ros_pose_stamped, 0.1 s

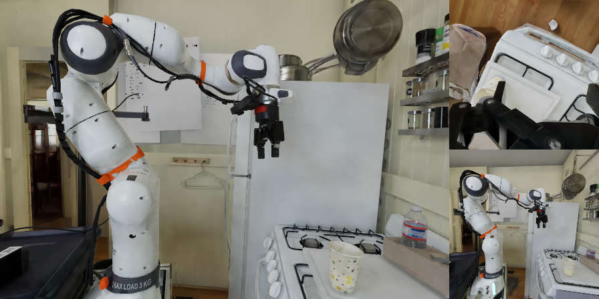R 370 68 403, 2 -16 -99, -9 98 -16, 87. Camera 90 -614 476, 20 98 -7, 98 -20 4
pose: {position: {x: 0.3698, y: 0.0675, z: 0.4033}, orientation: {x: -0.045, y: 0.996, z: -0.079, w: 0.005}}
gripper: {position: 0.0868}

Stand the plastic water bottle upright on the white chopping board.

pose: {position: {x: 0.4280, y: 0.0568, z: 0.4001}, orientation: {x: -0.029, y: 0.996, z: -0.071, w: 0.038}}
